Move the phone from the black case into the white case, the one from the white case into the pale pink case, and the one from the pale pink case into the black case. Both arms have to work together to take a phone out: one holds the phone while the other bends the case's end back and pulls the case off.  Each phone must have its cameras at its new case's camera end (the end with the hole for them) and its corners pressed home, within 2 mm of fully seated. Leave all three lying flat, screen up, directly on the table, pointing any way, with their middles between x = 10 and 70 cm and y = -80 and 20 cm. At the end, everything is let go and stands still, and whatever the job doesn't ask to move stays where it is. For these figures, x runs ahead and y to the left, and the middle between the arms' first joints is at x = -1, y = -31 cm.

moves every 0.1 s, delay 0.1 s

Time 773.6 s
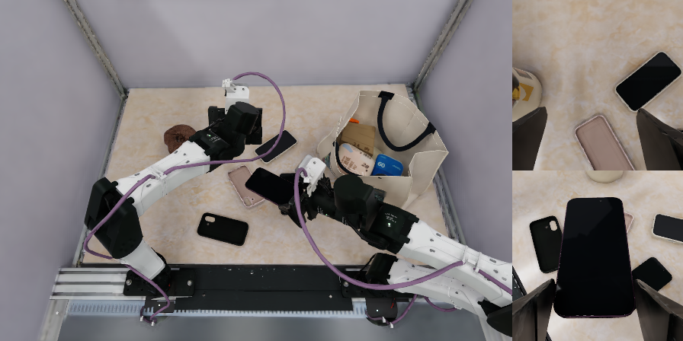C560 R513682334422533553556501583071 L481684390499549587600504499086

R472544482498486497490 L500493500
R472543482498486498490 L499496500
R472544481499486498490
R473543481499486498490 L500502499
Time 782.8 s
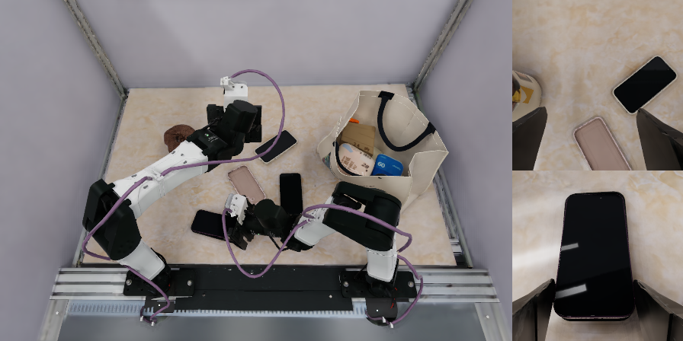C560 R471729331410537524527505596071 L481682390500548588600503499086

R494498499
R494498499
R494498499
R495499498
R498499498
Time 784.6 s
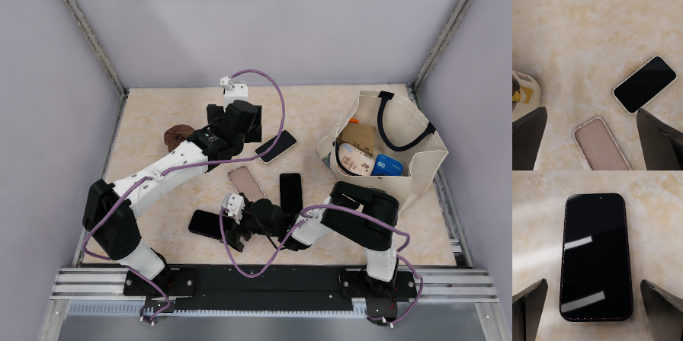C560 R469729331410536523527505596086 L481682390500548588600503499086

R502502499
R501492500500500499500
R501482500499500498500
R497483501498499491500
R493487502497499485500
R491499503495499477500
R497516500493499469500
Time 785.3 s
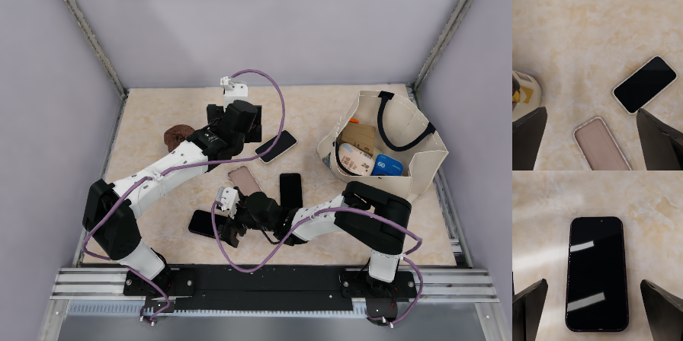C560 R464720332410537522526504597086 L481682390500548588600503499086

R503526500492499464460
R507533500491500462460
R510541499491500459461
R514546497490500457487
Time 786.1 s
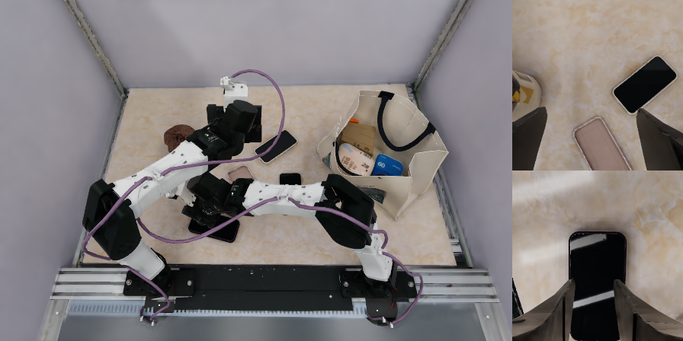C560 R451719336436576514525503597035 L481682390500548588600503499086

R525539495493500466500
R530544493494500471500
R534545492495500477500
R528538494497500482500
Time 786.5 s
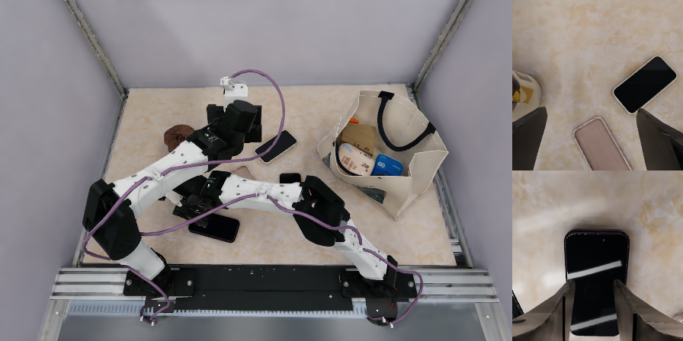C560 R451725336454588510525502597035 L481682390500548588600503499086

R520530497498500488500
R516524498499499490500
R516526498499499491500
R516529498499499491500
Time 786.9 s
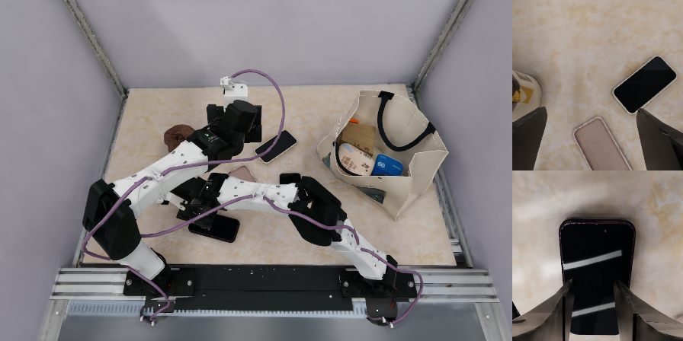C560 R453728335458590509525502597035 L481682390500548588600503499086

R516530498499500491500
R516532498499500491500
R515532498499500491500
R515531498499500491500
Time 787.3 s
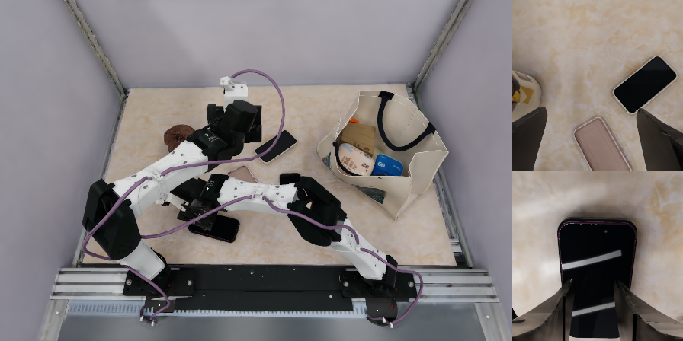C560 R453730335458590509525502597035 L481682390500548588600503499086

R515529498499500491500
R516527498499500491500
R516525498499500491500
R516524498499500491500
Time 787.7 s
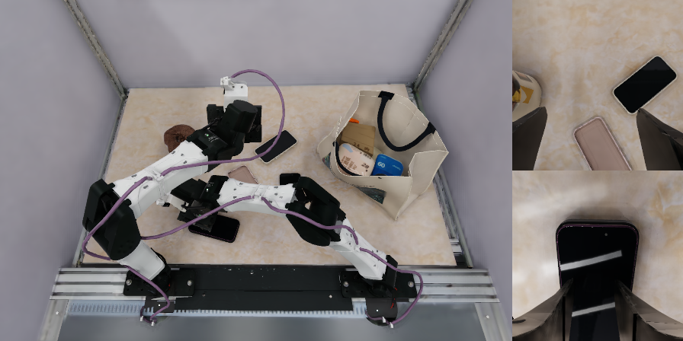C560 R453731335458590509525502597035 L481682390500548588600503499086

R515522498499500492500
R514518498499500493500
R513518498499500493500
R513517498499500493500
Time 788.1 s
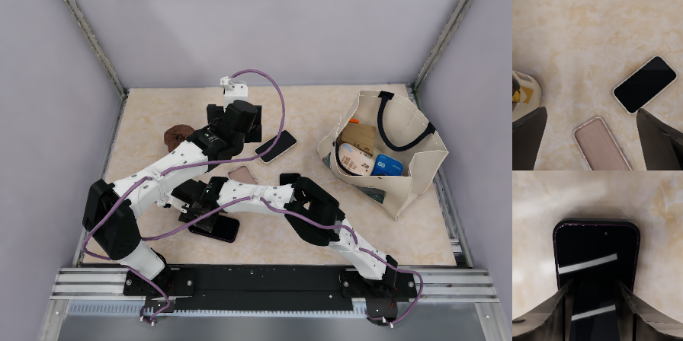C560 R453733335459591509525501597035 L481682390500548588600503499086

R513516498499500493500
R512513498498500494500
R512512498498500494500
R512512498498500494500
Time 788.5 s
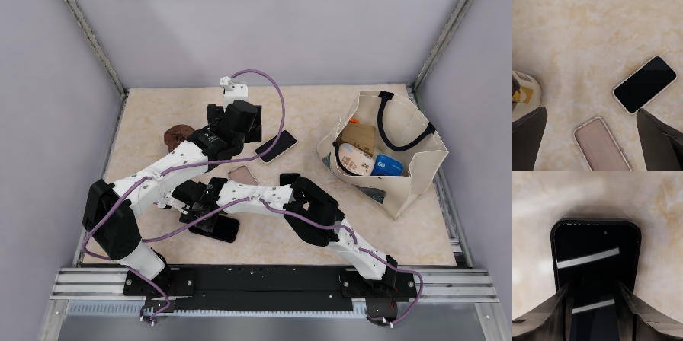C560 R454734335460591510524500597035 L481682390500548588600503499086

R512512498498500494500
R511512498498501494500
R511512498498501494500
R510511498498501495500
R510511498498501495500
R510511498498501495500
R511512498498501495500
R510511498498501495500
R511512498498501494500
R511512498498501494500 L494491503500503500500
R511512498498501494500 L488482505500507500500
R510511498498501495500 L478466510501513500500
R510511498498501495500 L472449512502519499500
R510511498498501495500 L471433512503523498500
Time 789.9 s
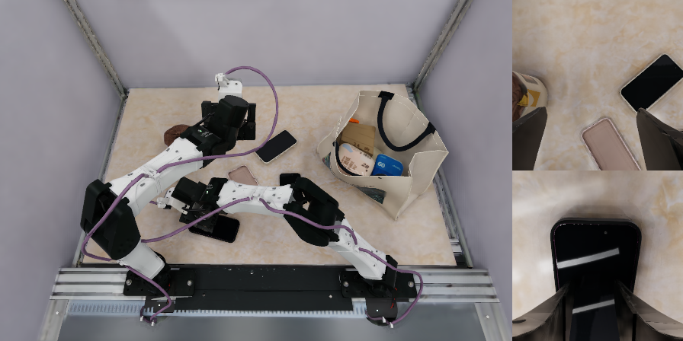C560 R454734335460591510524500597035 L475682393502551586600504495086

R510511498498501495500 L474424511504526498500
R510511498498501495500 L482435506503526499500
R511511498498501495500 L489451500501525501500
R511512498498501494500 L499474494499520502500
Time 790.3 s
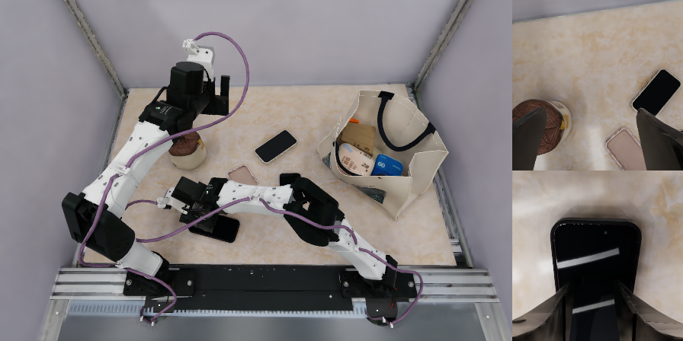C560 R454734335460591510524500597035 L463662400517547587598500481086

R511512498498501494500 L506488492499515502500
R511512498498501494500 L510497493499511501500
R510511498498501495500 L509498495499508501500
R510511498498501495500 L506496498501505500500
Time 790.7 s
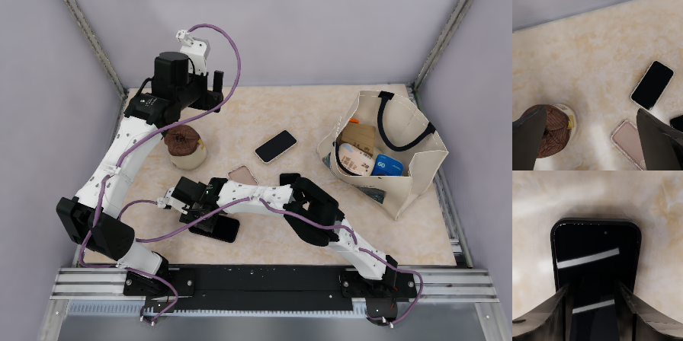C560 R454734335460591510524500597035 L462658399526548584595501470086

R510511498498501495500 L505495499501504500500
R510511498498501495500 L504493500502503500500
R510511498498501495500 L503493500
R511512498498501495500 L502494500
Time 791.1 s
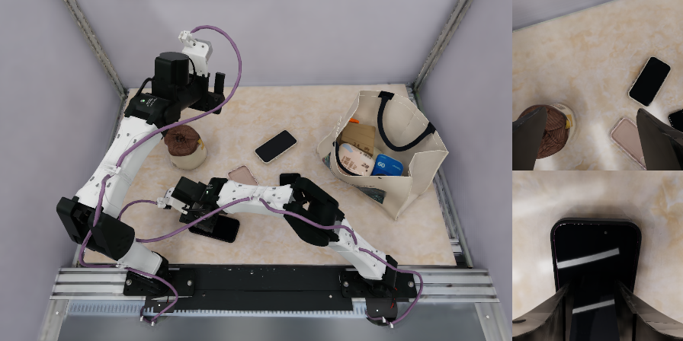C560 R454734335460591510524500597035 L463658398529549582594501467086

R511512498498501494500 L501496500
R511512498498501494500 L501497500
R511512498498501494500 L500497500
R510511498498501495500 L500497500
R510511498498501495500 L500498500
R510511498498501495500
R510511498498501495500
R511511498498501495500
R511511498498501495500
R511512498498501494500
R511512498498501494500
R511512498498501494500
R510511498498501495500
R510511498498501495500
R510501498498501495500
R510491498498501495500
R510480498498501495500
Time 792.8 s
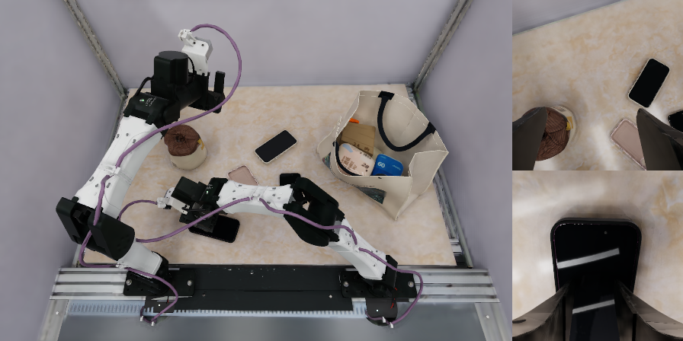C560 R454734335460591510524500597035 L464657399529548583594501466086

R509469498498501495500
R507454500 L506509502500502500500
R501440502 L512519503500504500500
R495440504501501506500 L512520503499504500500
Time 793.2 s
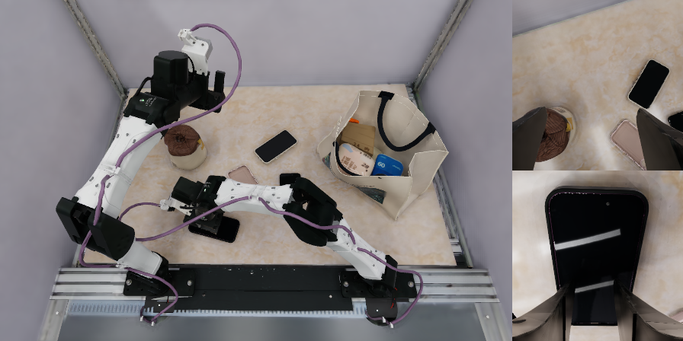C560 R459733334471596507524500597035 L464657399529547583594501466086

R506444507502501508500 L519530503498507501500
R520451508502501508500 L524532504499509500500
R529451509502501509500 L528540506499510500500
R529445513503501513500 L531546507498512501500
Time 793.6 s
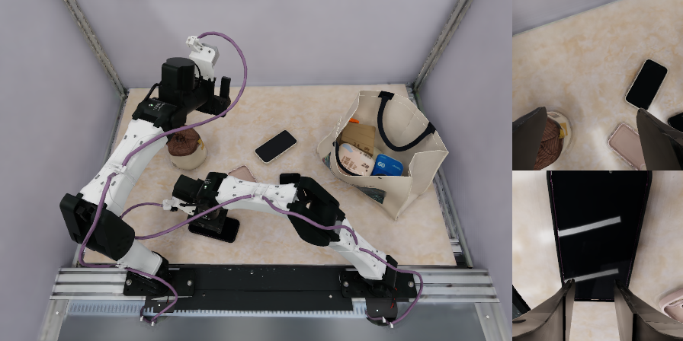C560 R466730332477597505524501597035 L468664400533547582593501462086

R525443516504501516500 L532547509499512501500
R523447515504500517500 L533547510499512501500
R521452514504499517500 L533548509499513501500
R521456513504499517500 L533547509500513500500
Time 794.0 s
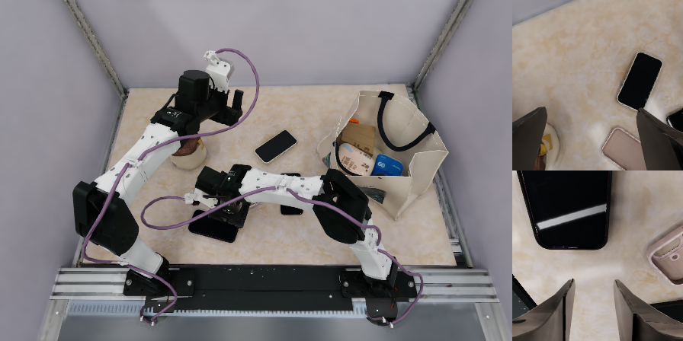C560 R482725335479598505525500597035 L475676402540549578589501454086

R521458512504499517500 L533546508500513500500
R522459512504499517540 L533547507500513500500
R521459512505498517540 L534546506500513500500
R521460513505498516540 L533547505500513500500
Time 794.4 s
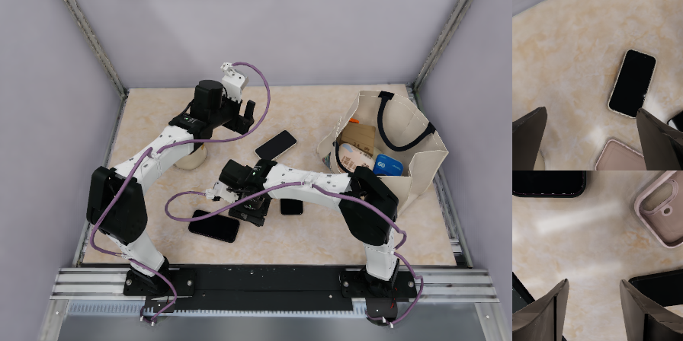C560 R496722337479598505526501597060 L484688405547549574584501446086

R521462512505498516513 L532548505500513501500
R521463512504498515509 L532548505499513501500
R522465511504498515500 L532548504499513501500
R516466510504498514500 L532548503499513501500
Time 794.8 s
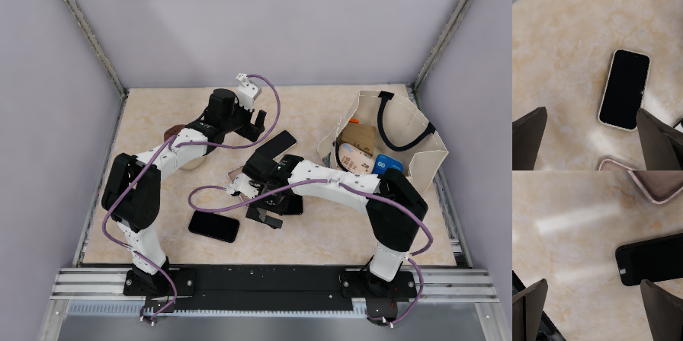C560 R508720339477597505526501596086 L492701407554549569578501438086

R513469508504497513500 L532547503500513500500
R509470506504497512500 L532544503500514500500
R503473504504497511500 L531541503501513499500
R497474503503498511500 L529535504501512499500
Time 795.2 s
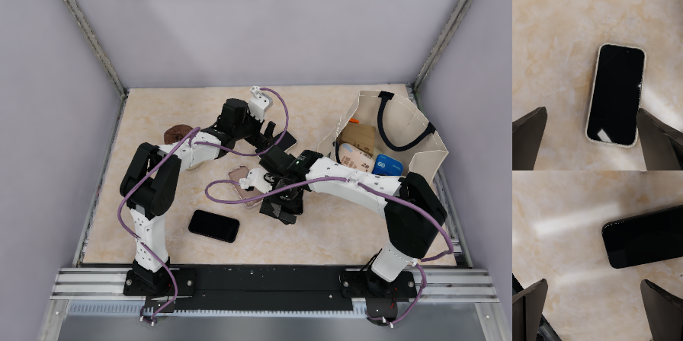C560 R516718341474597506526501597086 L500716409559551562572500431086

R491474503504498511500 L527527504502511499500
R490475502503499511500 L524520504502510499500
R490475502503500511500 L519514502502508499500
R490475502503500511500 L514514501501507499500
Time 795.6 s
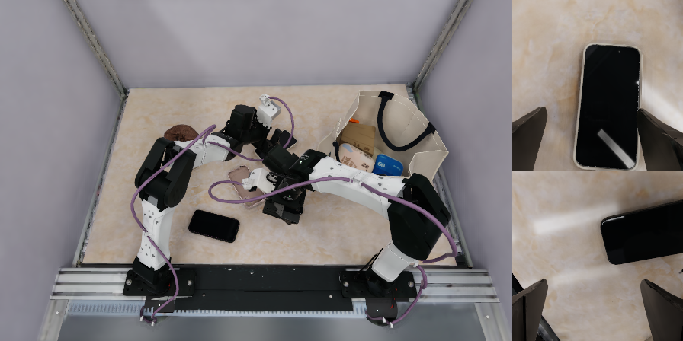C560 R517717341474596505525501597086 L505724410564551558567500426086

R491476503503500510500 L511515499500506499500
R492482503503500508500 L510516499500505499500
R493489504502500505500 L508516498500505500500
R494494504502500503500 L508516498500504500500
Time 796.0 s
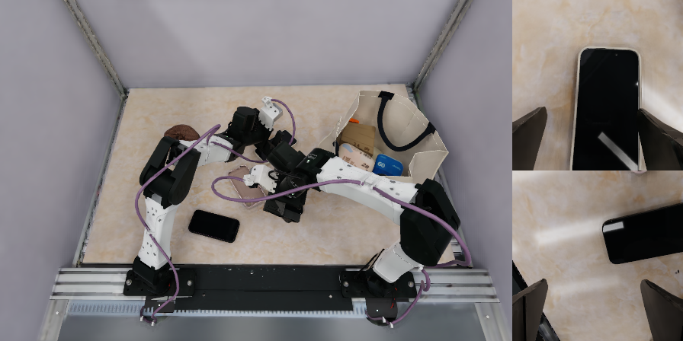C560 R516712340467594507524502597086 L507727411566550557565501424086

R495496504 L508515497499504500500
R496497505 L508517497499504500500
R496497504 L507516496499504500500
R497498504 L506513496499504500500
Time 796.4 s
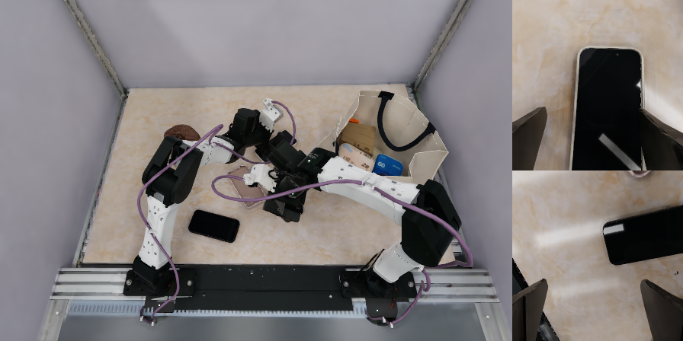C560 R516712340466594507524502597086 L508730411566549557565501424086

R498499503 L506510495499504500500
R499500502 L506509495499504500500
L505509495498504501500
L505510494498504501500
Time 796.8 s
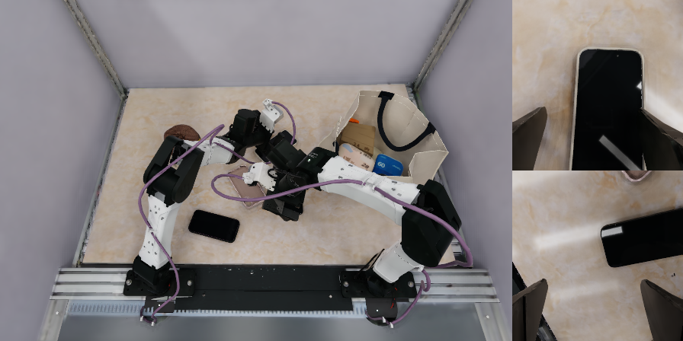C560 R515711341465593508524501597086 L508730412567548557565501424086

L504510495498503501500
L503507496498502501500
L502503498
hold
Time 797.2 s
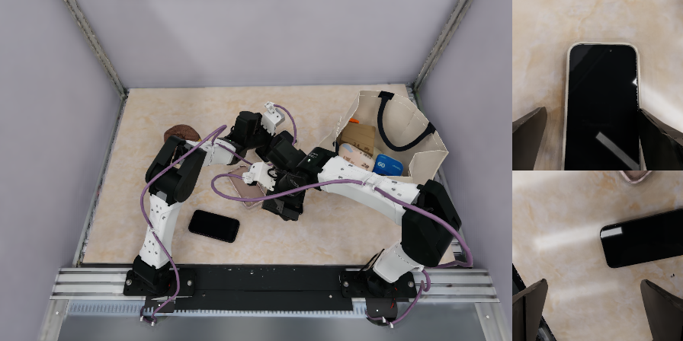C560 R515711341464593508524501597086 L509732410568549554562500422086

hold
L499501499
L498502499
hold
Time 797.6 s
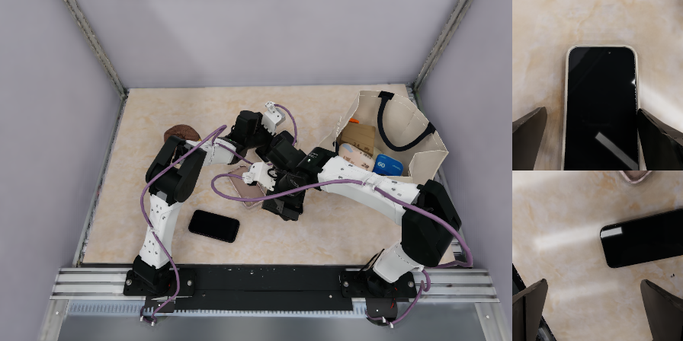C560 R515711341464593508524501597086 L510732410568550554562500422086

hold
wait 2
R498498499501500503500 L504497500501500498500
R496496497502501507500 L510495499502500497500
R493492496504502514500 L509495499502500497500
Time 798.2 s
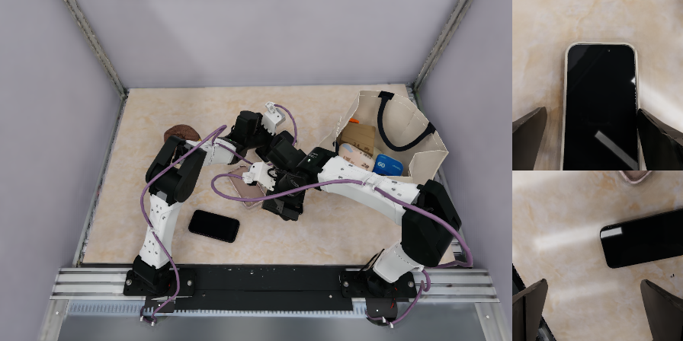C560 R514711342464593509524500597086 L510732410568550554562500422086

R492490493505502519500 L508495500502500497500
R489489491505502524500 L504496502
R485488492505502527500 L501497503
R482488493505502528500 L501497503
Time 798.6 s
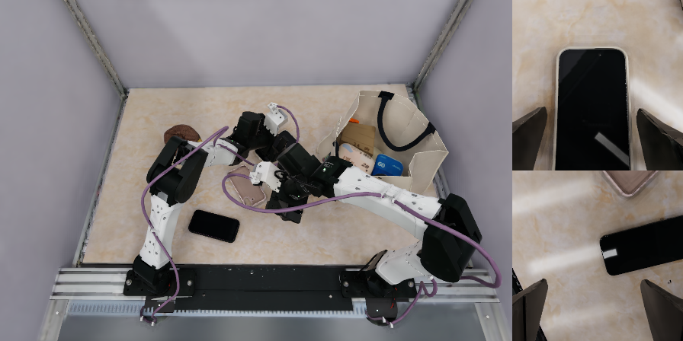C560 R514708340450585516526497597086 L512732409569549553561500421086

R480486494505502528500 L501497503
R478485495505502529500 L501498503
R478483495506502530500
R478483495506502530500
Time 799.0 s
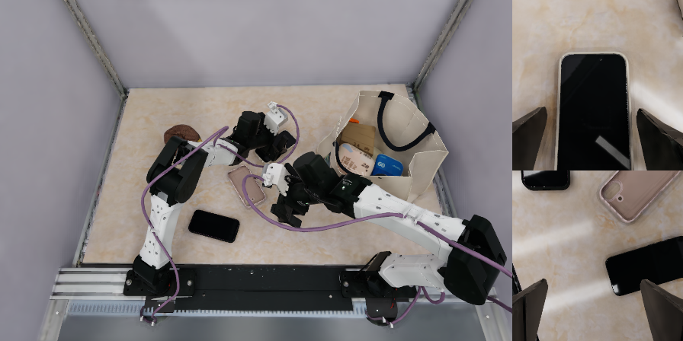C560 R511704338431569523529497596086 L512731410570547554561501421086

R479482495506502529500
R481483497505501523500
R483484498504500520500 L499501500
R484485497504499518500 L498501500
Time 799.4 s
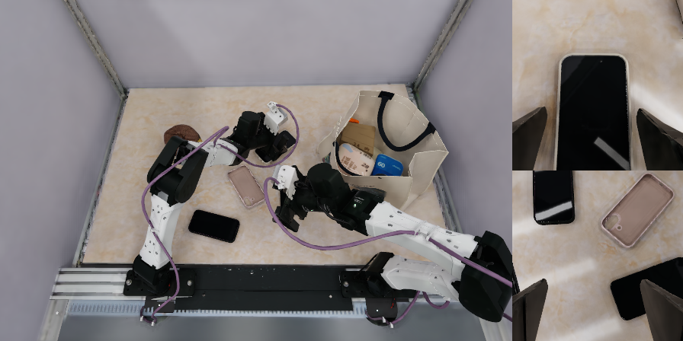C560 R508701337419550530534498594086 L512731410570547554561500421086

R486489494503499518500
R488491493503499515500 L499501500
R488489492503499516500
R488488493503499516500
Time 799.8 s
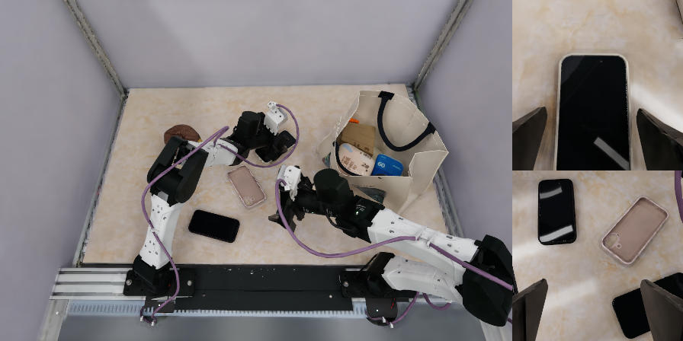C560 R506699337414538533535499594086 L512731410570547554561500421086

R491491494502499513500
R493493495502499509500
R494494496501498506500
R495497495500498504500
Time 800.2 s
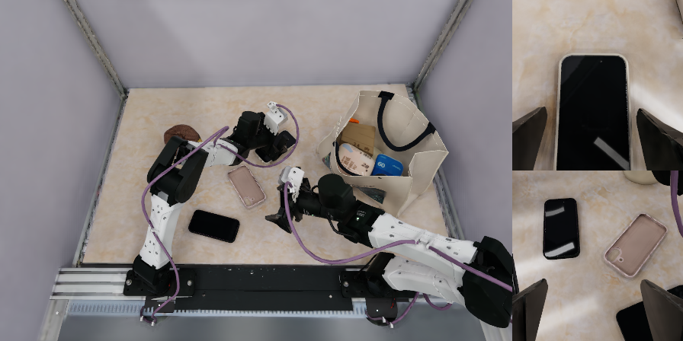C560 R504697337411529534536499593086 L512731410570547554561500421086

R497501495499498503500
R497502495499498503500
R497502495
R498502496
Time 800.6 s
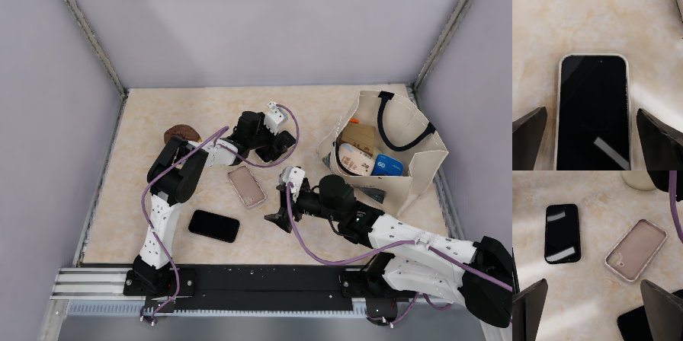C560 R503696337410527534535500594086 L512731410570547554561500421086

R498500497
hold
hold
R501503500
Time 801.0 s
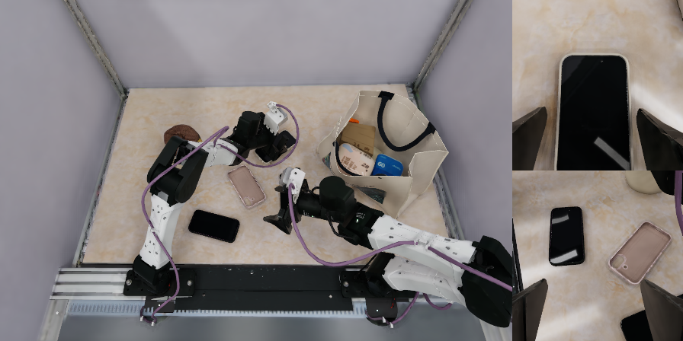C560 R503696336409525533534501594086 L512731410570547554562500421086

R501503500
R501502500
hold
hold
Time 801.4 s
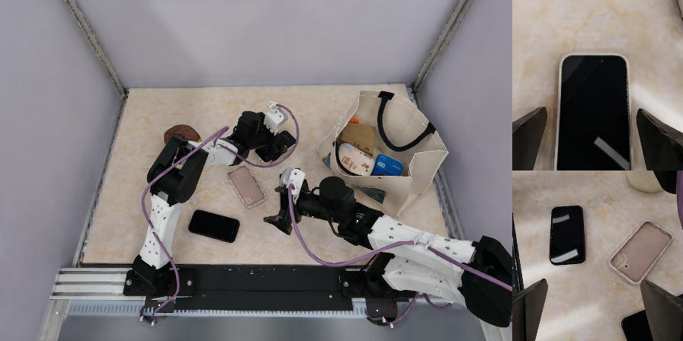C560 R503696335409525532534501594086 L512731410569547554562500421086

hold
L499505499
L499508499
L500508499
L500510499
L500510499
L500508500
L501508500
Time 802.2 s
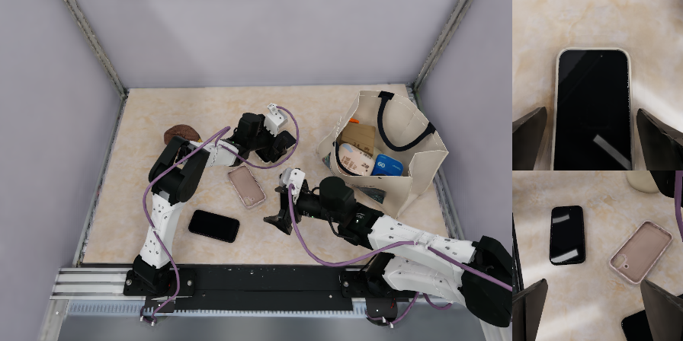C560 R503696335409525532534501594086 L512734409569548554562499421086

L501508500
L501507500501500499500
L500505500
L500504500
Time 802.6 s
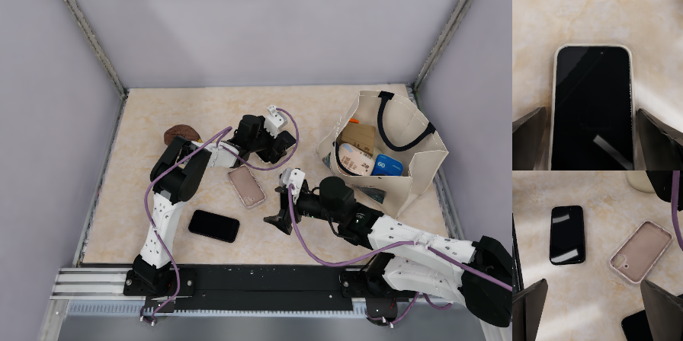C560 R503696335409525532534501594086 L512735410569548554562500421086

L500504499
L500504499
L500504499
L499504499
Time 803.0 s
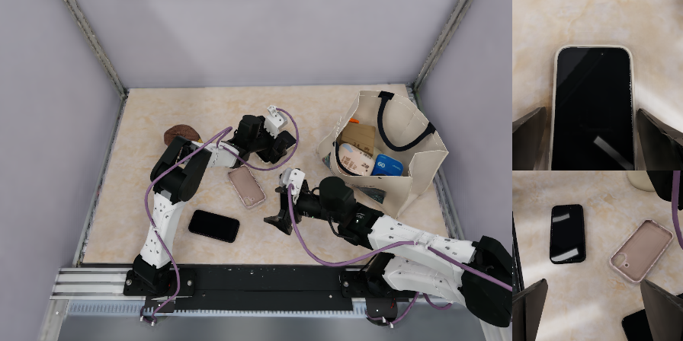C560 R503696335409526532534501594086 L512735410569547554562500421086

L499504499
L499504498
L500503498
L499503498
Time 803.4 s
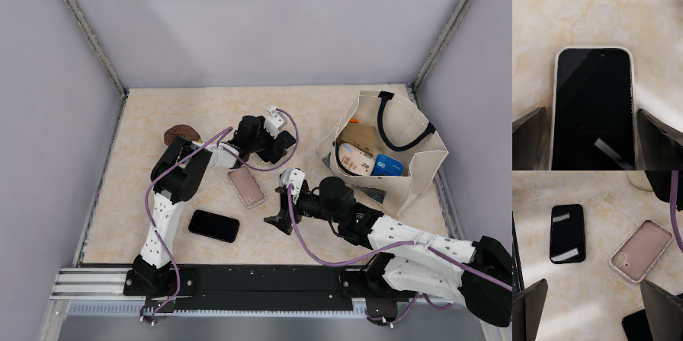C560 R503696335409526532534501594086 L512735410570546555562500421086

L499503498
L499503498
L500503498
L499503498498500500474
L499503498498500500474
L499503498498500500481
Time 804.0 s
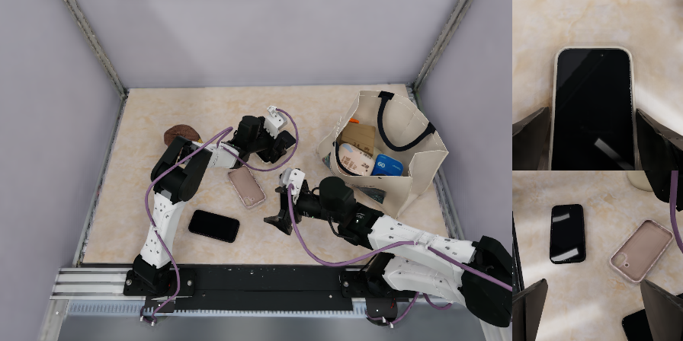C560 R503696335409526532534501594086 L512735410570546555562500421077

L500503498499500500486
L500503498499500500486
L500503498499500500486
L499503498
L499503498
L499492498
L500480498
L498466494498502501490
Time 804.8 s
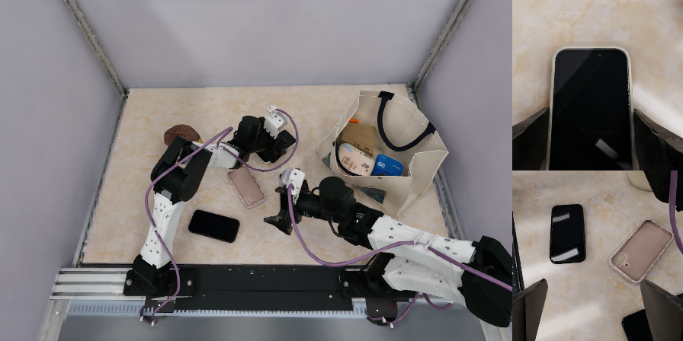C560 R503696335409526532534501594086 L512735410570546555562500421075

L496452491498503501490
L492449479500509500490
L491445471504515498490
L493445472507517496490
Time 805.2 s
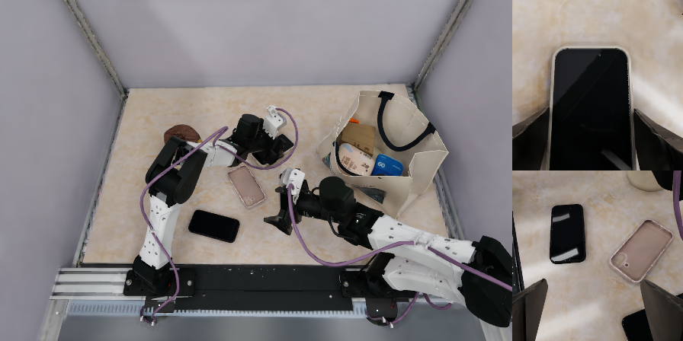C560 R503696335409526532534501594086 L509734404568555549560495420075

L494443473510520494490
L495442474513522493490
L497443476515522492490
L497441474516523491490
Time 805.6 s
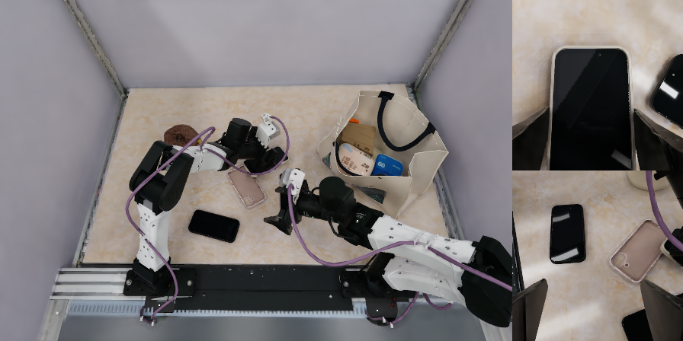C560 R503696335409526532534501594086 L504732391573558535549490414075

L498441474516525491490
L498444475516523491490
L497446473515524491490
L495449469515525491490
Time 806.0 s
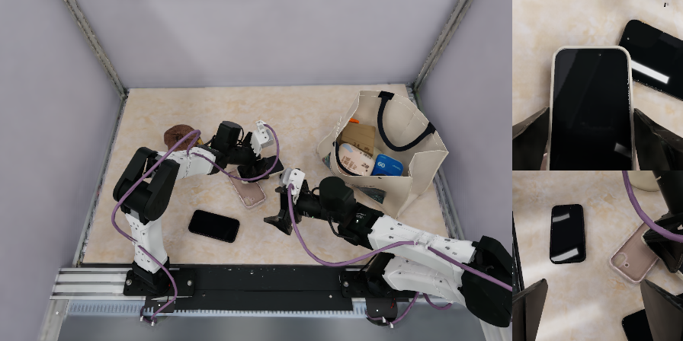C560 R503696335409526532534501594086 L500727380579557522534489407075

L495452471514524491490
L494453468514525491490
L494454466513526491490
L494457467512524491490
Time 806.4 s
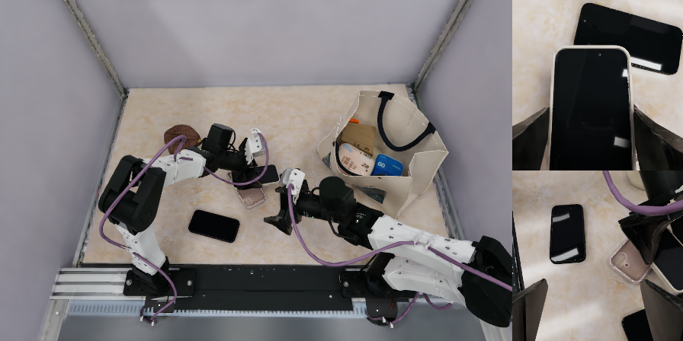C560 R503696335409526532534501594086 L496722370583555509517490402075

L493459464511525491490
L492461461511525490490
L492463463510524490490
L493464463510523490490
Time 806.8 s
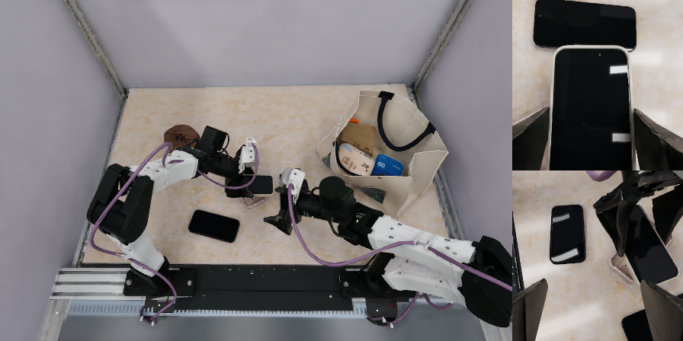C560 R503696335409526532534501594086 L491718359584554494499490400075

L494465467509521490490
L495466471509519490490
L497467476508517489490
L500467483508514489490
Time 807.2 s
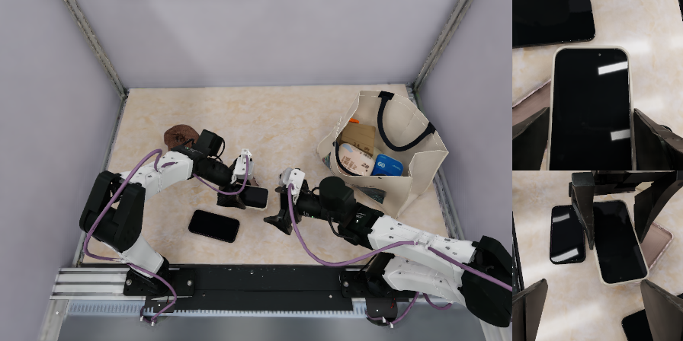C560 R503696335409526532534501594086 L487716349582555481484490402075

L502467487508512488490
L504466491509511488490
L505465494509510488490
L506465495509509487490
